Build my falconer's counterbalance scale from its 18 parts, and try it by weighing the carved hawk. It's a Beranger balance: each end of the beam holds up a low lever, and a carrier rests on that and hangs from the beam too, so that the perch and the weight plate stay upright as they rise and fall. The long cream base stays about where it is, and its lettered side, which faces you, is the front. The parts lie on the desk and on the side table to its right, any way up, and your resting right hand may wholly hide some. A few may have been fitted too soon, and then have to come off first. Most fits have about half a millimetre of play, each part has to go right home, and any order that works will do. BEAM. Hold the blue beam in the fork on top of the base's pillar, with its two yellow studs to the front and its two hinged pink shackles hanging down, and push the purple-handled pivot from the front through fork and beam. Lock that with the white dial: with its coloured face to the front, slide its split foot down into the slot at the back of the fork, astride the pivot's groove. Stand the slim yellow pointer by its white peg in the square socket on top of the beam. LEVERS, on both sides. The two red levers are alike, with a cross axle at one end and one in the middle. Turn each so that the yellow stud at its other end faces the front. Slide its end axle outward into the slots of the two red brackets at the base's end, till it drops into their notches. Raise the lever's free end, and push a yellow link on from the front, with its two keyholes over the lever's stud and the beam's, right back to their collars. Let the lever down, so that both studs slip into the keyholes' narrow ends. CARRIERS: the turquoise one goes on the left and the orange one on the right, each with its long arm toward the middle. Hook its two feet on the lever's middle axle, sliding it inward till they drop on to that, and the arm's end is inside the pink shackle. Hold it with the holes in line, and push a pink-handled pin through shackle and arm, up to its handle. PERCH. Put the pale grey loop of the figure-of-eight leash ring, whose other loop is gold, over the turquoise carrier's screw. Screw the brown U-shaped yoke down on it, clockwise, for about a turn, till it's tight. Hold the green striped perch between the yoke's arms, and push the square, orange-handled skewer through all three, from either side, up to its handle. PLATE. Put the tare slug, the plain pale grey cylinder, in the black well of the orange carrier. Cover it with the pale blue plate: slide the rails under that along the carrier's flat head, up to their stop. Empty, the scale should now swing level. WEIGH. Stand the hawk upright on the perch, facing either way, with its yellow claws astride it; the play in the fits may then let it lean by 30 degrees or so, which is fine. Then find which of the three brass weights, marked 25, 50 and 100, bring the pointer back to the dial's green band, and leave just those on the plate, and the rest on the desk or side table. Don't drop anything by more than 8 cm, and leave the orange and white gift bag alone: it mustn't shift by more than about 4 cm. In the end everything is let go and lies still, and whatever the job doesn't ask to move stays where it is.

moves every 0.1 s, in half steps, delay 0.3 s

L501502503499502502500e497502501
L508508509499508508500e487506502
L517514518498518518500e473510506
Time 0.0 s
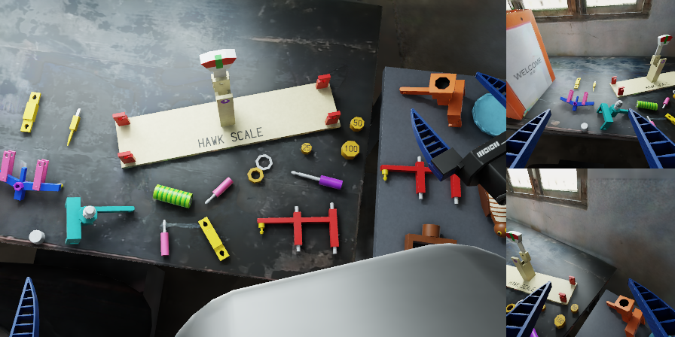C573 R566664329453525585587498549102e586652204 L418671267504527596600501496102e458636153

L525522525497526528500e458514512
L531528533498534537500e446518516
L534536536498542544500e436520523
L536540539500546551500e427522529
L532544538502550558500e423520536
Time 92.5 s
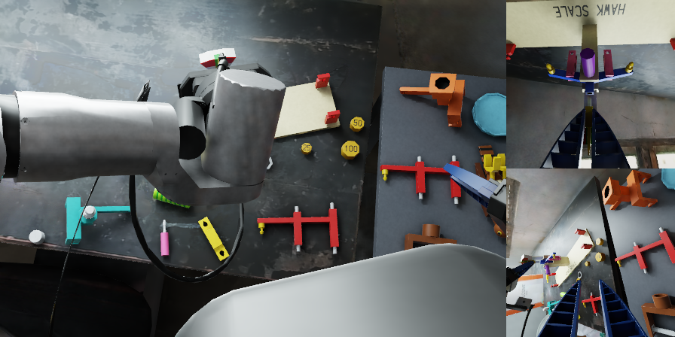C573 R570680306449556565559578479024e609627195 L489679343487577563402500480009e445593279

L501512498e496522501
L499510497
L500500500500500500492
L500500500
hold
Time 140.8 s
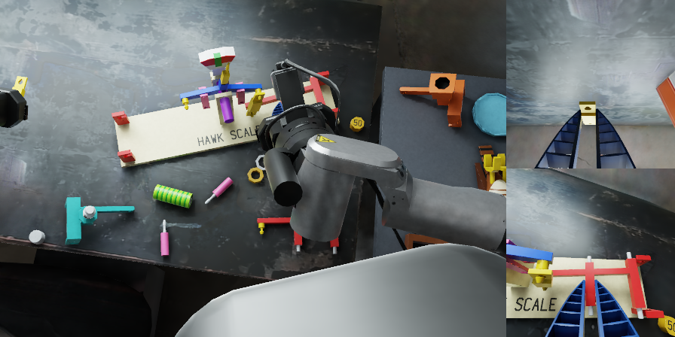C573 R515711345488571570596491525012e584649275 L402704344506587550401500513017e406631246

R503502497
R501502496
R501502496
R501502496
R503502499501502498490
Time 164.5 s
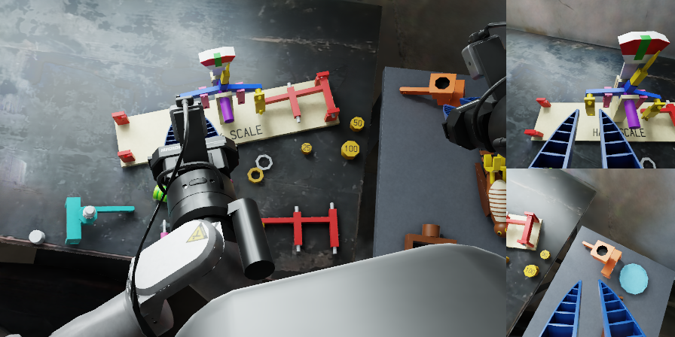C573 R575684332488585551592489539021e615641244 L476689330481550585598500522026e437661233

R417554444489438501500e496502513
R420554436489438501500e496502513
R425548434491440503500e496502513
R430544431494442506500e494502511
R441538435496446507500e497502510
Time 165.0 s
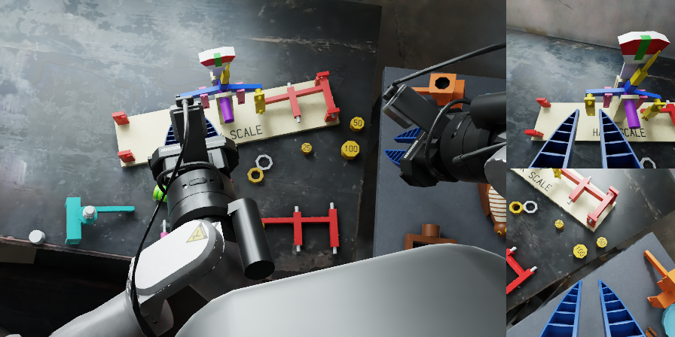C573 R554698319467589530558494581021e614642246 L476689330481550585598500522026e437661233

R450534435496452507500e496502511
R457528444496460505500e496502511
R467522453496468505500e497502510
R475516467498476506500e498500506
R487510481499486504500e499500502
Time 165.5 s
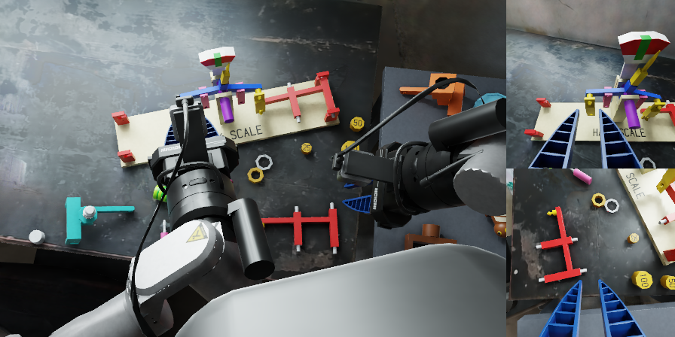C573 R538707303453588507513499599021e613642249 L476689330481550585598500522026e437661233

R496504492e499500502
hold
hold
hold
hold
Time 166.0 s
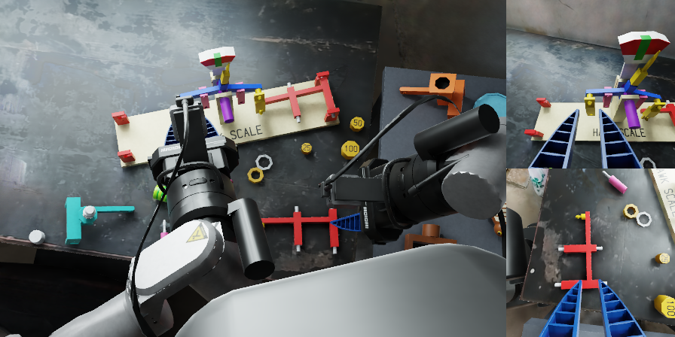C573 R534710297450587498498501600021e612642250 L476689330481550585598500522026e437661233

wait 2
R494512498
R488522498
R484528499
R483526501
R484524499e495502509
R485520499e498498512
R492518499
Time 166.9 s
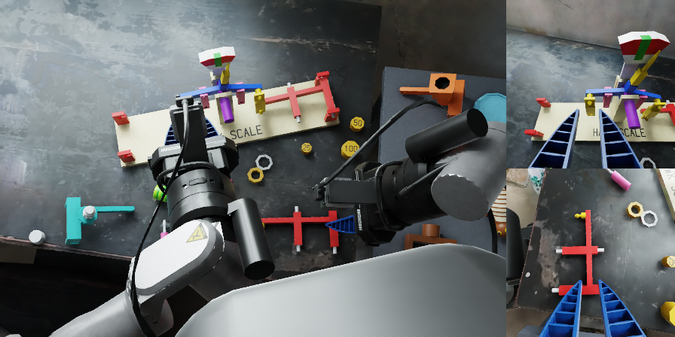C573 R532714296450587498498501600021e610644250 L476689330481550585598500522026e437661233

R493514502
R493508502
R495506503
R497504501e504494508
Re506492508
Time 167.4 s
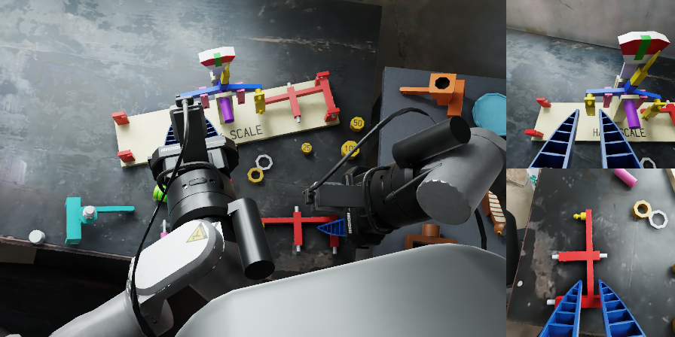C573 R529718296450587498498501600021e609645252 L476689330481550585598500522026e437661233

R500500500503500499478
R497500501503500499478
R497498501500500500490
R498498499500500500493
R500500500500500500493
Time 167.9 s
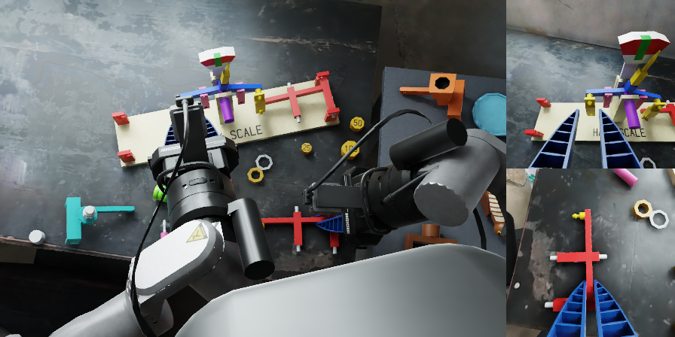C573 R529719296450587498498500600009e609644253 L476689330481550585598500522026e437661233

R500500500500500500493
R500490500
R500480500
R499458502
R499442504
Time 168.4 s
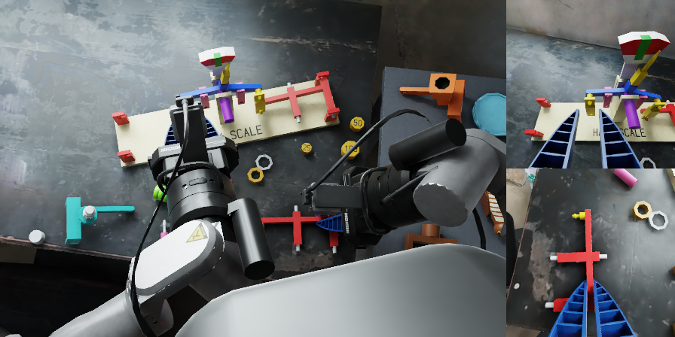C573 R529719296450587498498501600008e609644253 L476689330481550585598500522026e437661233

R498434506
R498434506
R500460506
R500486506
R500498500
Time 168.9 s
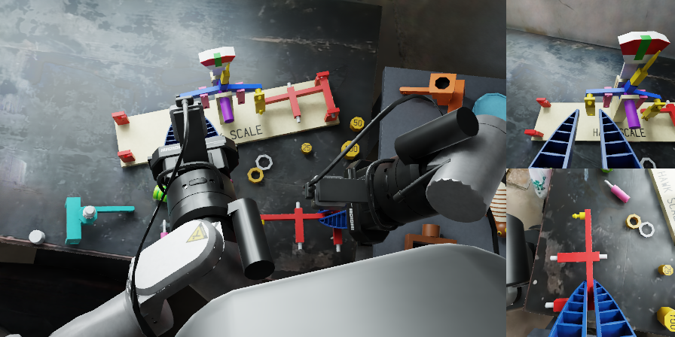C573 R529709296451587498498502600008e612641255 L476689330481550585598500522026e437661233

hold
L501504498498500493500e493500496
L502508492496500473500e475496488
L504508487495500452500e453492476
L507500479492500441500e442486466
L511488474491500438500e440484464
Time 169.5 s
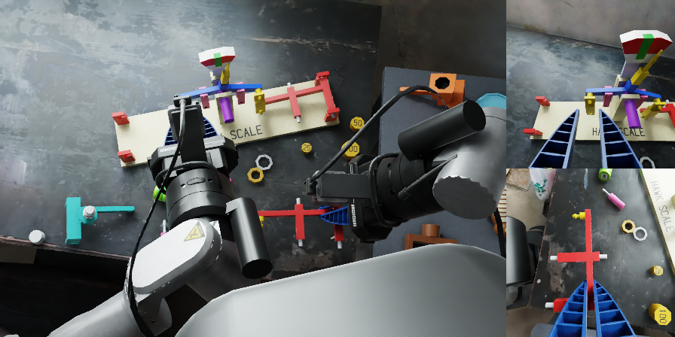C573 R528704296450587498498501600008e613640256 L476690329484552584597495522026e435660233

L512478475495500446500e447482468
L508480482497500465500e466486476
L505490491498500487500e487494489
L503496497
hold
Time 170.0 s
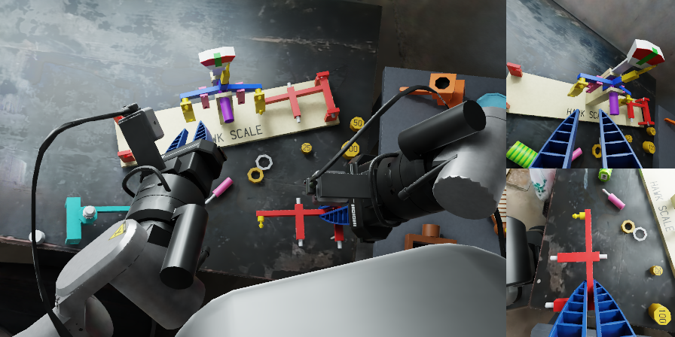C573 R528704296450587498498501600008e613640256 L479688325509558581585454524026e424657227

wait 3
L503504497499502497500e497500497
L509510492495500490500e494498494
L513518485490498480500e490498491
L520524477486498470500e488496486
L523530469480496464500e483494480
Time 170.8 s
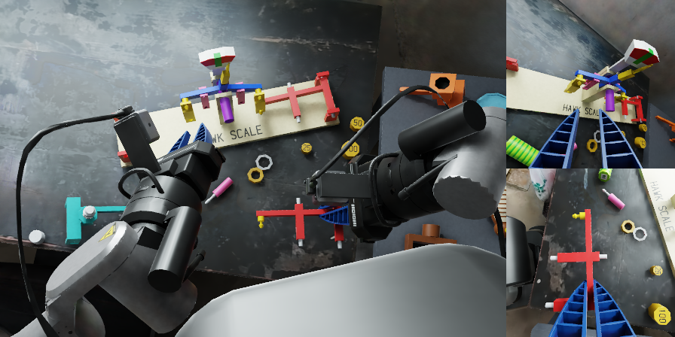C573 R528704296450587498498501600008e613640256 L480688323514559580582447524026e422656225

L527530462476494457500e484494478
L528524461472490449500e481492475
L527520456470486444500e480490472
L526510458467482441500e478488472
L526502460463480438500e478488470
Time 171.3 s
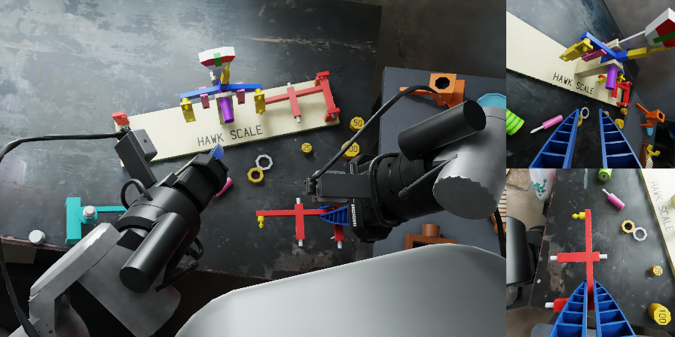C573 R528704296450587498498501600008e613640256 L488694315532564570560429537026e418655221

L519490466464476436500e478486470
L511482472464472436500e479484468
L503474478463470438500e478484470
L495468488463470440500e480484472
L489466496466470443500e481484473
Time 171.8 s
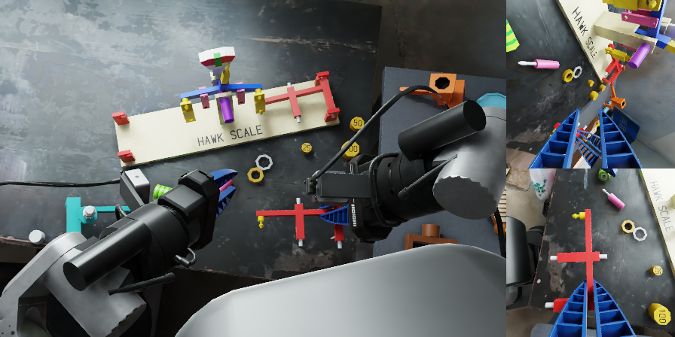C573 R528704296450587498498501600008e613640256 L495694305557558559506426567026e413652214

L480466502469470446500e483484475
L477470505471472453500e485484476
L474476508475474460500e487486481
L476478509481478469500e490488484
L479486508487484477500e493492489
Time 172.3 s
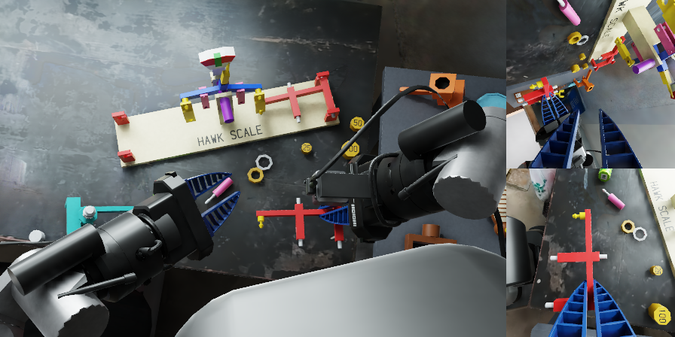C573 R528704296450587498498501600008e613640256 L494685303568543559455461580026e409648208

L487490506492490487500e496496494
L492498504497496495500e499498497
L497498501
hold
hold
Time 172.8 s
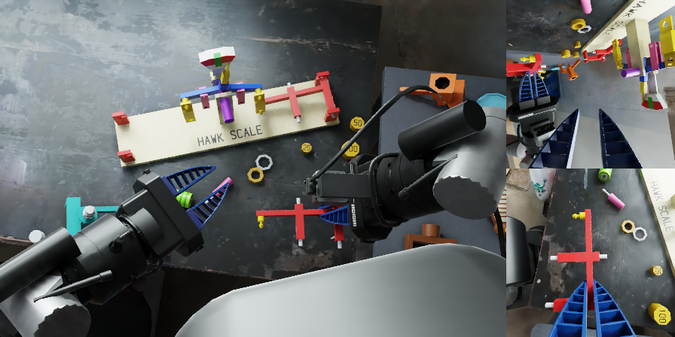C573 R528704296450587498498501600008e613640256 L490681304568536564437484576026e407646205

hold
hold
hold
R489494503487506508493
R477490505474514515493
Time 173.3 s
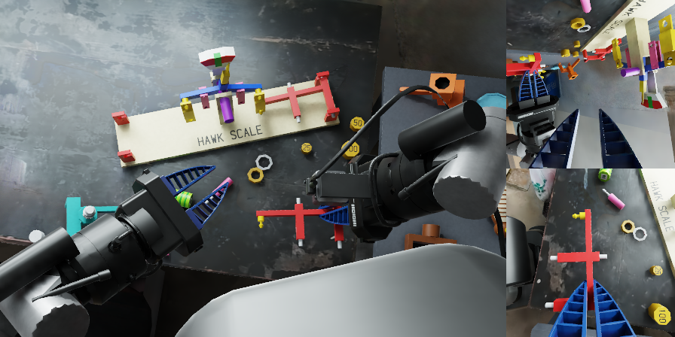C573 R528704296450587498498501600008e612640256 L490681304568535564437484576026e407646205

R475488513471518518493
R474488510471518518493
R475488511469516517493
R474488510469516519493
R473488512469516517493
R474488510469518517493
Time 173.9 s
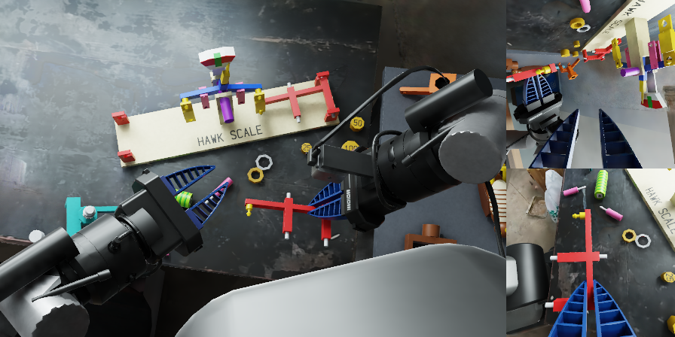C573 R524702297440579487507521598008e610641258 L490681304568535564437484576026e407646205

R474488510469518519493
R474490508469516519493
R474488508469516517493
R474486510469516517493
R474488508469516519493
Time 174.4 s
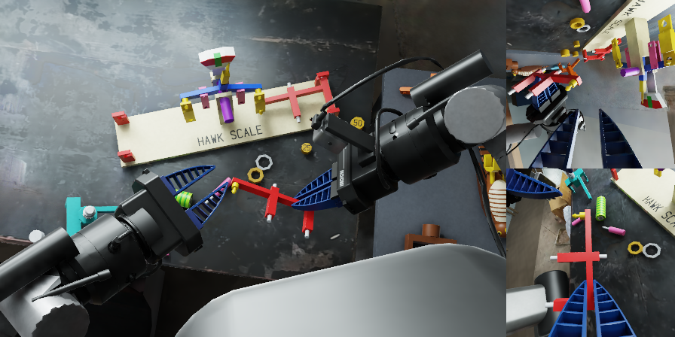C573 R517698298424560476515552584008e603646261 L490681304568535564437484576026e407646205

R472488508469518519493
R472488508467518519493
R472486508467516519493
R474488508469516519493
R472488508469516519493
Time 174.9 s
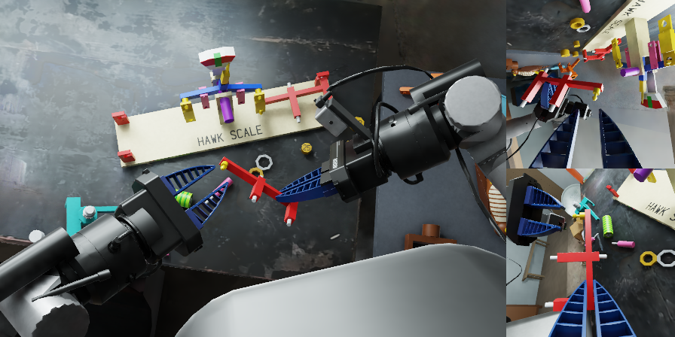C573 R510695300412540474515575564008e597650262 L490681304568535564437484576026e407646205

R475488507470516515493
R477490507474512515493
R483492507481510513493
R491496503489506507493
R491494501492506506493
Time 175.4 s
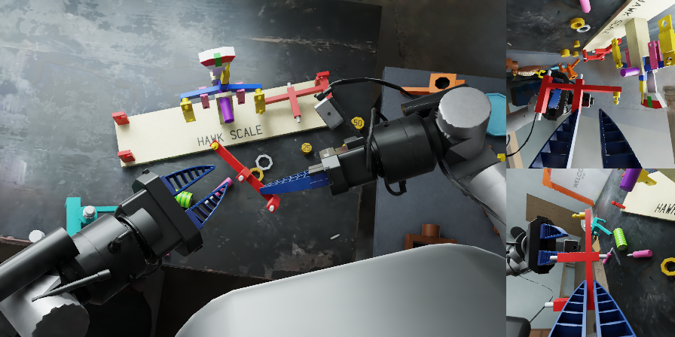C573 R504691301405521478510591541008e591653262 L490681304568535564437484576026e407646205

R489496503487506506493
R489496503485508508493
R488494505487508508493
R489494503487506508493
R493498502492504504493
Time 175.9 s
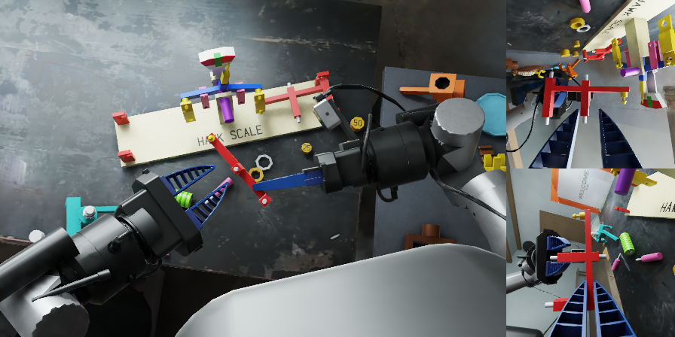C573 R502690302402511482506595530008e588655261 L490681304568535564437484576026e407646205

hold
hold
hold
hold
L504504506
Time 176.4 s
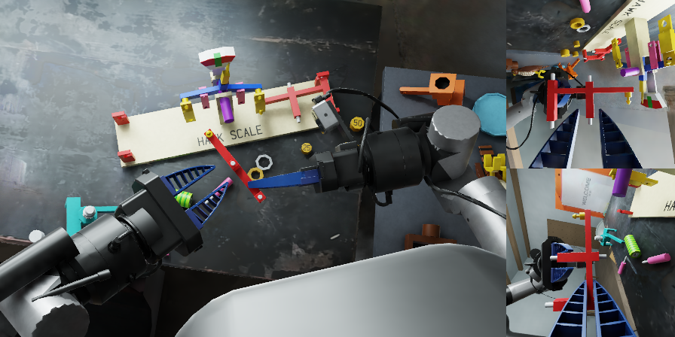C573 R500689303401506485502598522008e586656260 L490681304568535564437484576026e407646205

L510506509
L515504511
L512502508
L510504508
L512504508
L513504506
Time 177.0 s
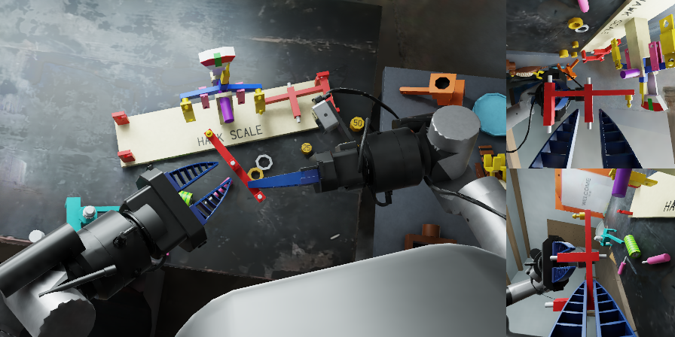C573 R500689303401506485502598522008e586656260 L491681306568535564437484576026e409648206

L513502506
L511504506
L507502504
L507502504
L510502503
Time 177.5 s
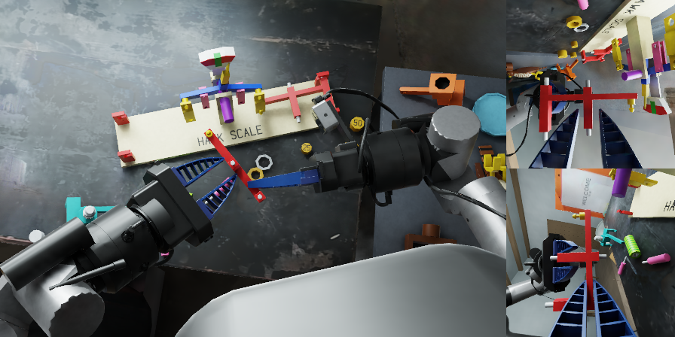C573 R500689303401506485502598522008e586656260 L493682308568535564437484576026e411650207

L510504503
L509504505
L509502505
L508502502
L508504502
